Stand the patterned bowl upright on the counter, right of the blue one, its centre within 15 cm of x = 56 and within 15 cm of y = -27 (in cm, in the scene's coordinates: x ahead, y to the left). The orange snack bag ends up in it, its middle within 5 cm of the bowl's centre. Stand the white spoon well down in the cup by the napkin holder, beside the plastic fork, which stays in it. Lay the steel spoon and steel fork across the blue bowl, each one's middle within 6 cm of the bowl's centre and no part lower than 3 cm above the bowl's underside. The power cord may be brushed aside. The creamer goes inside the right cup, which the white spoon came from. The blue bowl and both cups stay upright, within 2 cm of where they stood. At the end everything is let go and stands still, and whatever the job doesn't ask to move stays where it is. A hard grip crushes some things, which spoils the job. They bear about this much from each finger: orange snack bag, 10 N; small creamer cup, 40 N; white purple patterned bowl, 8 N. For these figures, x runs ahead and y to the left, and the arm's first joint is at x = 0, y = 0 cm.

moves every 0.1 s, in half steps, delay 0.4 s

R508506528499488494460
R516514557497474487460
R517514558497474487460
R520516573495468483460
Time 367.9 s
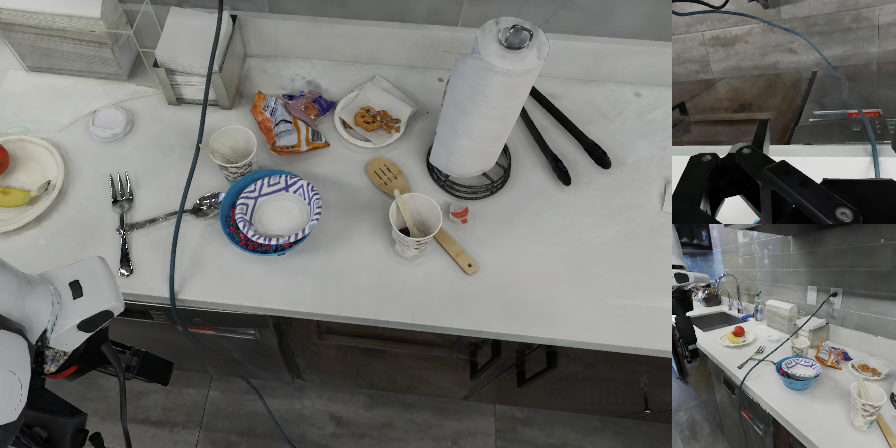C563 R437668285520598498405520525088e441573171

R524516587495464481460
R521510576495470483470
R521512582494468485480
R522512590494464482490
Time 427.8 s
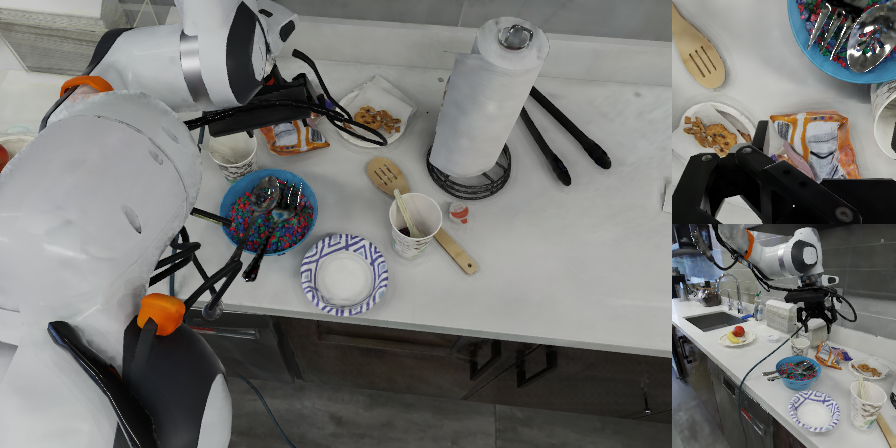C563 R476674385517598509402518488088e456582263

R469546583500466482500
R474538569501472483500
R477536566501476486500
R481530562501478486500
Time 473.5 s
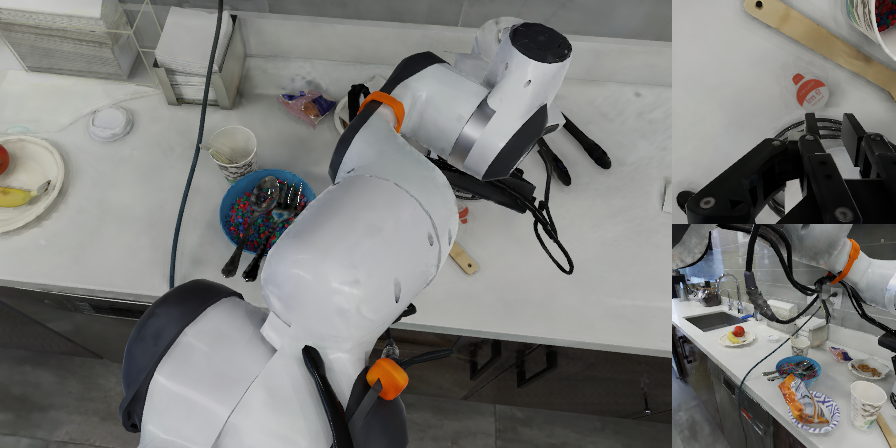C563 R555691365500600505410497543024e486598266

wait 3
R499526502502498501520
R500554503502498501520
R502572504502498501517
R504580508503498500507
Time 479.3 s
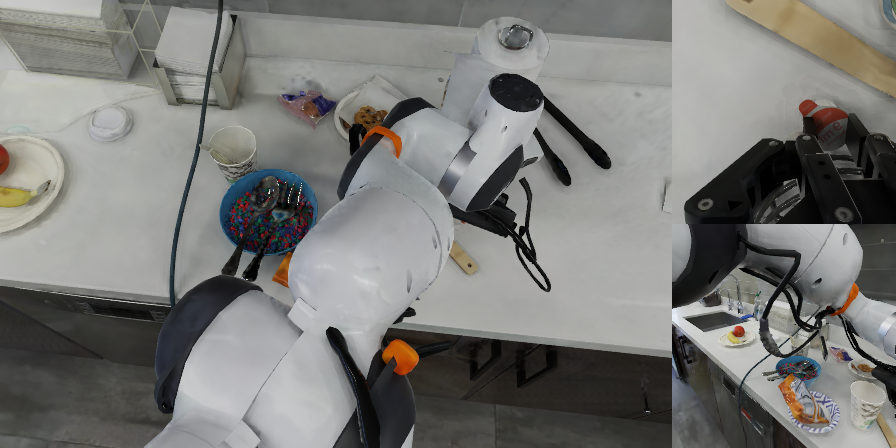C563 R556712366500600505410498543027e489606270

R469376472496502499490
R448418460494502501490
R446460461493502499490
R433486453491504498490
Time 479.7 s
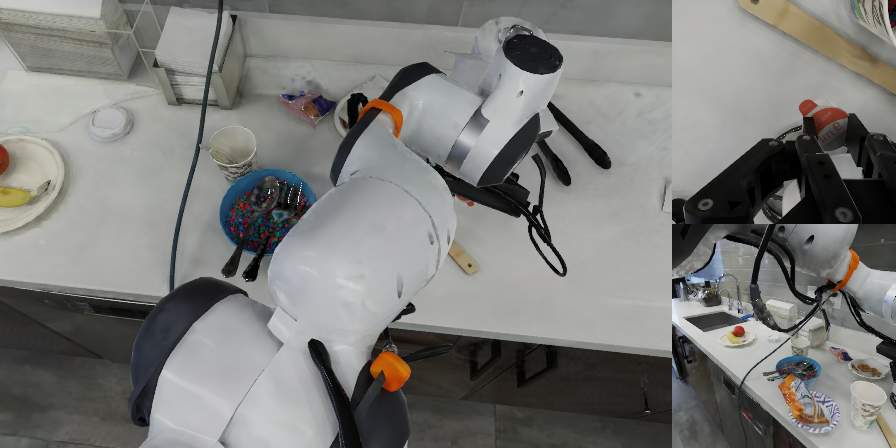C563 R555696366500600505409498542027e487600267

R425496446493504496490
R435496450494506495490
R434498448495506493490
R432504447496506492490
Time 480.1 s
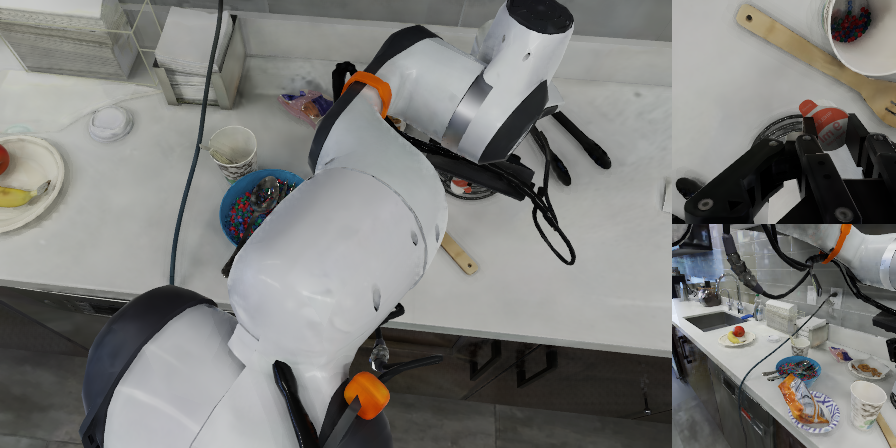C563 R549680363498600504409496541027e482591262

R449504455498506490490
R467524468499506492490
R485544477502508491490
R499538486502508491490
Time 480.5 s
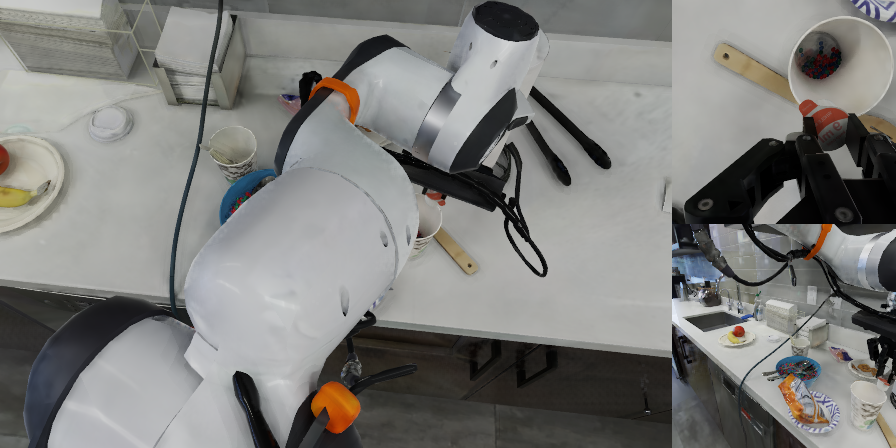C563 R538681357496600500409496540027e478585258

R506544492502508491490
R508542499502506491490
R512542504502506491490
R513530506502506491490
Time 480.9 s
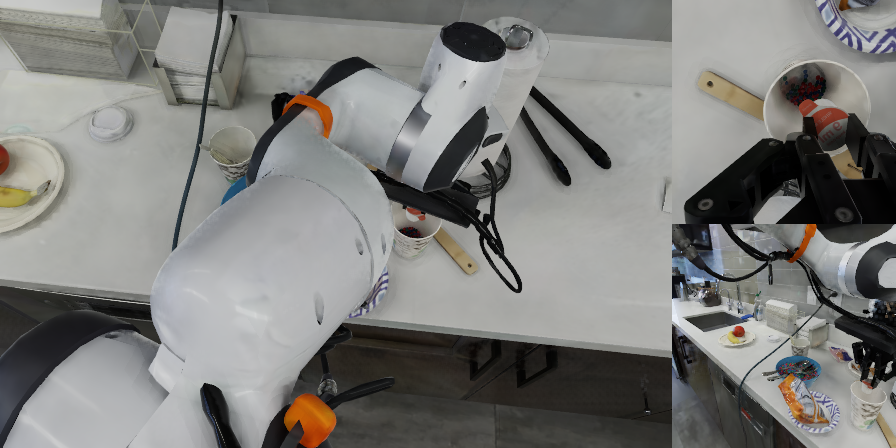C563 R531686352496600499409497540027e474581256

R514528509502506491490
R515524510502506491490
R515522510502506491490
R512516510502506491490
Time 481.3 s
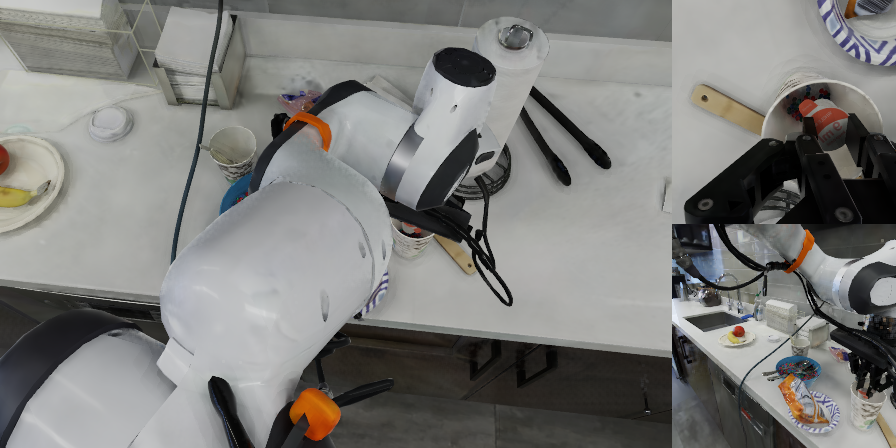C563 R530692351496600499409497541027e475582256

R512516510502506491490
R512516510502506491490
R514518511502506491490
R514520511502506491490
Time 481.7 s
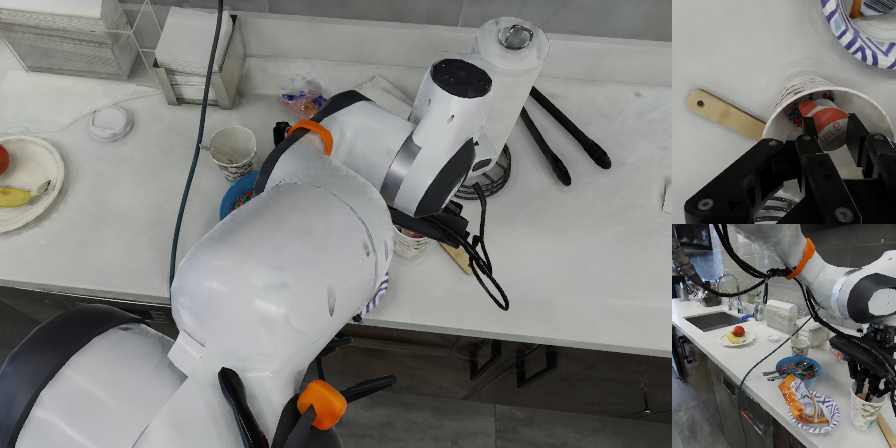C563 R530696350496600498409497541027e475583257

R514516511502506491490
R512510510502506491490
R512504510502506491490
R512500510504506493490
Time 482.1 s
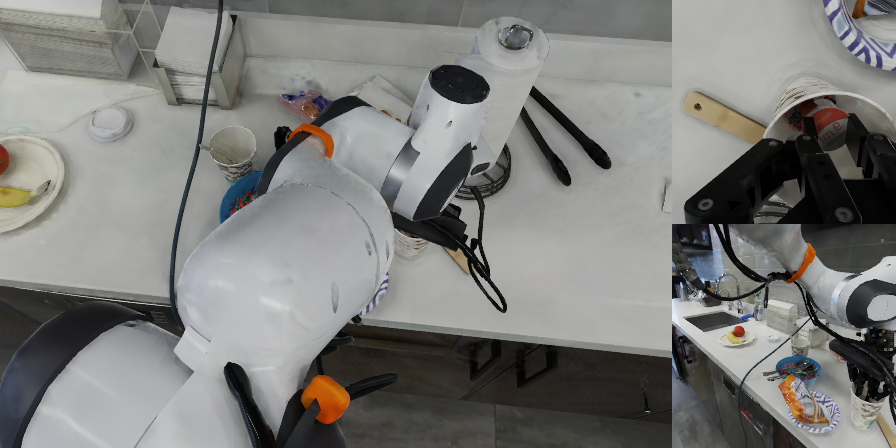C563 R530698350496600498409497541027e476583258

R512500510504506493490
R512500510502506491490
R511500506502504491490
R506500505
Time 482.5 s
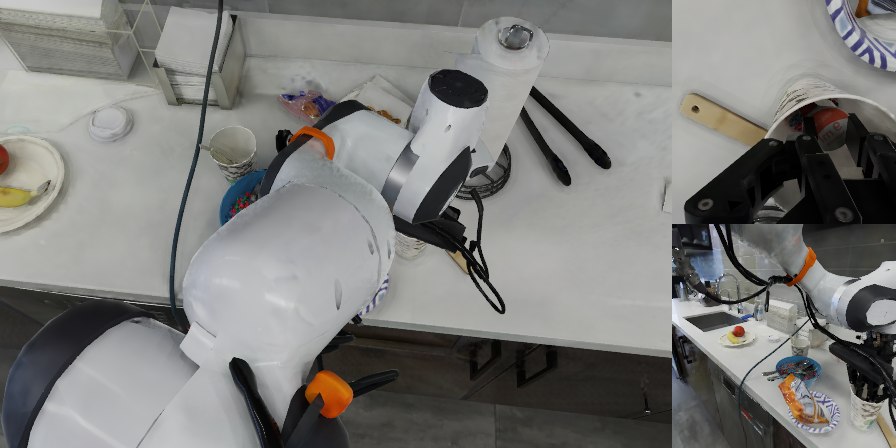C563 R530700350496600498409497541027e476584258

hold
hold
hold
R503500497
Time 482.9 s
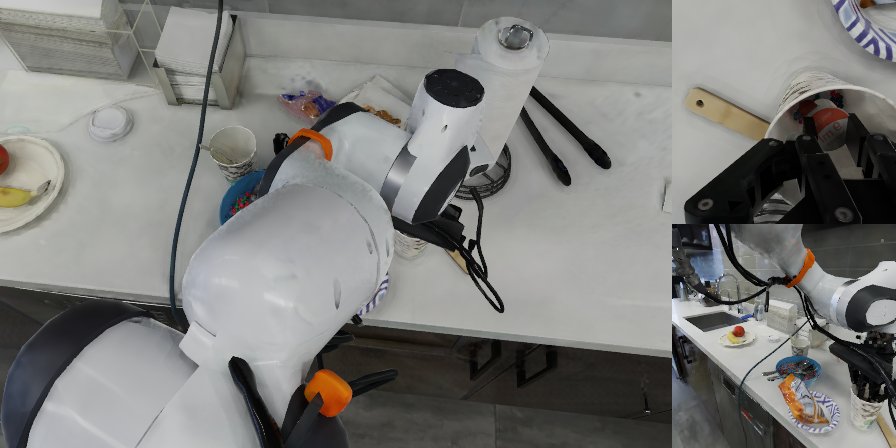C563 R532700352499600500410499543027e476584258

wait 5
R501498498500500500514
R500498500500500500505
R498498499500498500505
hold
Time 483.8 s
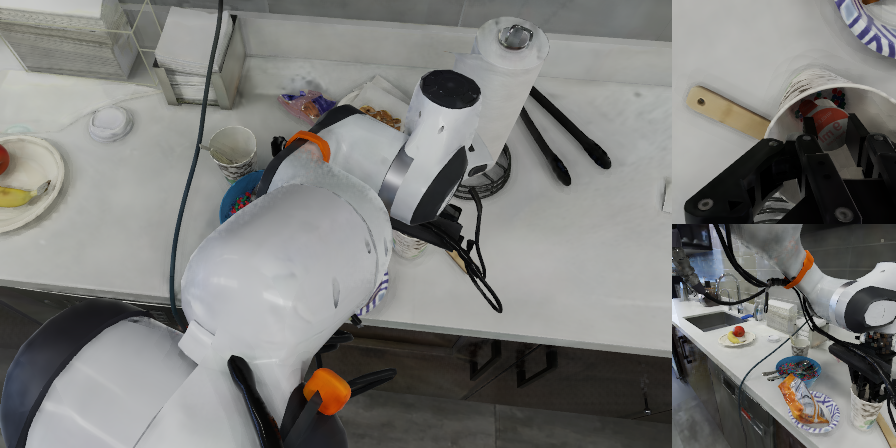C563 R532700352500600500410500543027e476584259

hold
hold
hold
hold
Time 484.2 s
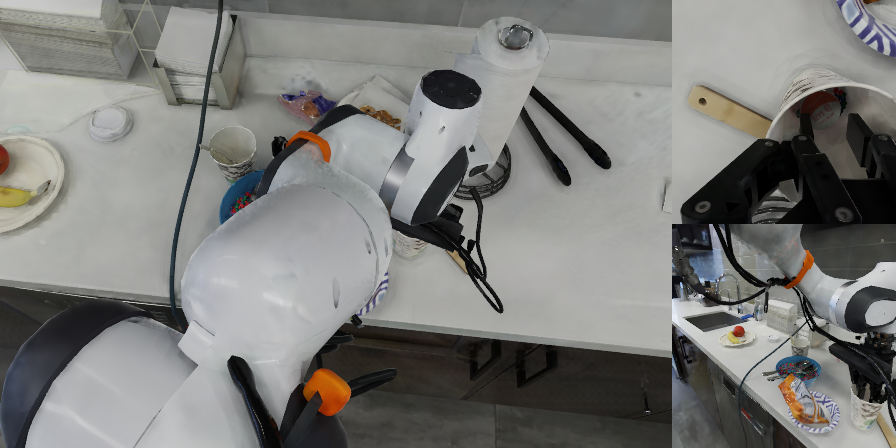C563 R532700352500600500410500543031e476584258

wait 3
R498468499
R500436500
R500410497
R498392496
R498418496
R500450497
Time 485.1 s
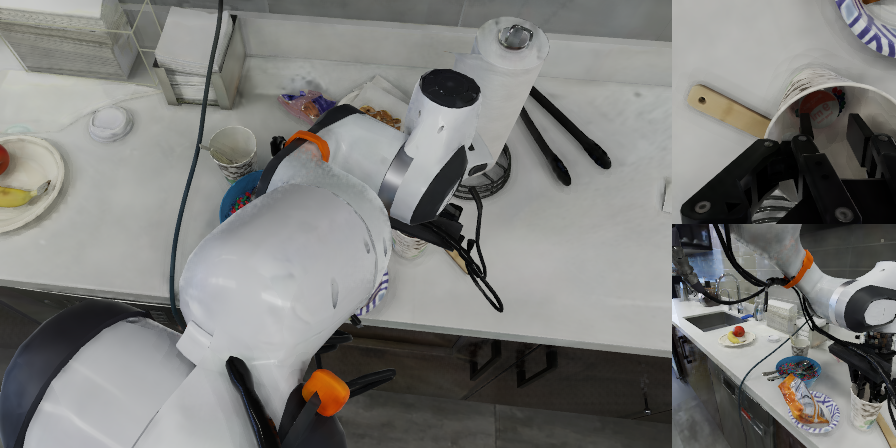C563 R532699352501600500410501543031e475583258

R501482498
R503500500495500503500
R503504500495500503500
R505502504
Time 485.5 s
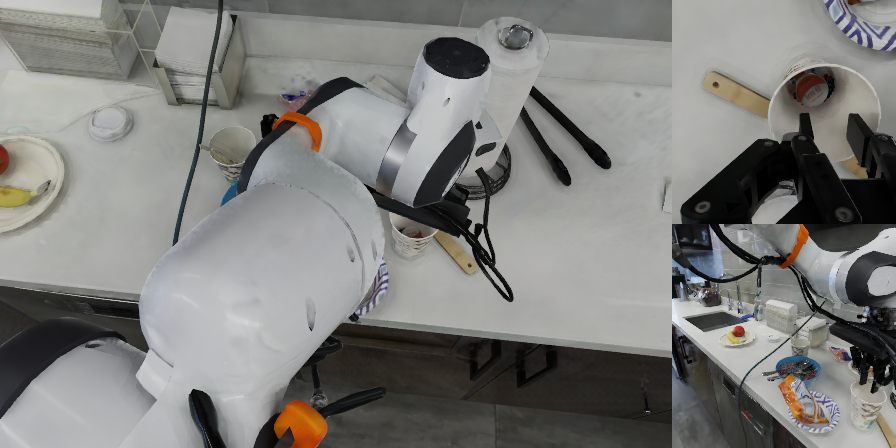C563 R532685352501600502410501543031e473579254

R506502508
R506502508
R505502507
R502500504
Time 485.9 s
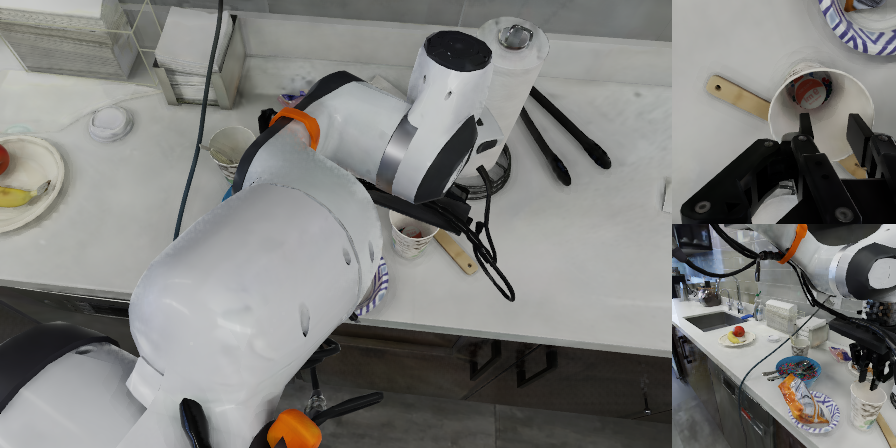C563 R531684351501600500410500543031e472579253

hold
hold
hold
R499468486502500501540
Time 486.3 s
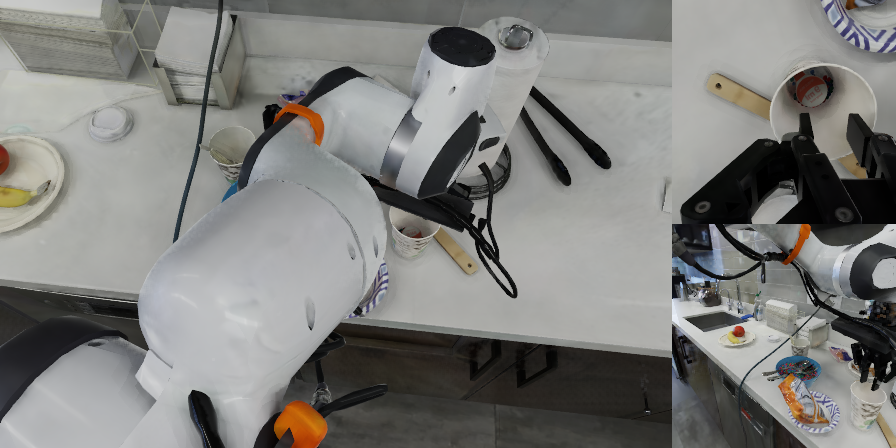C563 R532685352500600499410500543031e473580254

R499436473502500501540
R499406460502500501540
R495386452502502501540
R492412460502502501534
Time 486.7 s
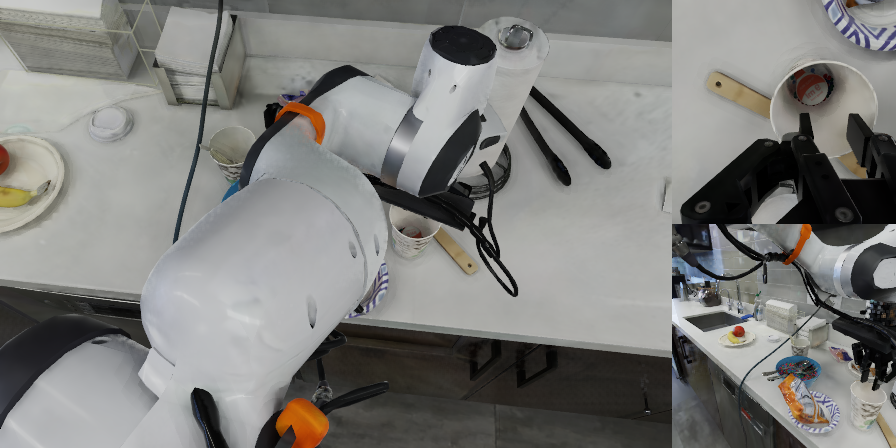C563 R532684352500600499410500543033e473580254

R490448471502500501524
R490482481502500501515
R490502487502500501505
R492508488
